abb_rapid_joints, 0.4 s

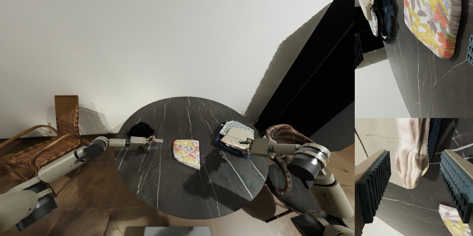R joints 143 -73 63 110 26 -97 -29, 553 -403 119, 62 19 -76, -74 46 -49, 38. L joints -132 -70 142 -98 -65 41 132, 565 109 121, 27 -87 -42, 6 45 -89, 74. Base. Camera 167 -1 650, 79 0 -62, 0 -100 0
T_ROB_R: MoveAbsJ [143.0,-73.3,63.2,109.6,25.7,-97.4,-29.0], vmax, fine, tool0;
T_ROB_R: g_MoveTo 37.6;
T_ROB_L: MoveAbsJ [-131.8,-70.2,142.1,-97.5,-64.8,40.6,132.1], vmax, fine, tool0;
T_ROB_L: g_MoveTo 74.1;
Set_base [0.0,0.0,0.0];

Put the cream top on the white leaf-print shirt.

T_ROB_R: MoveAbsJ [141.2,-74.4,64.2,105.5,23.9,-93.1,-32.0], vmax, fine, tool0;
T_ROB_R: g_MoveTo 37.3;
T_ROB_L: g_MoveTo 75.3;
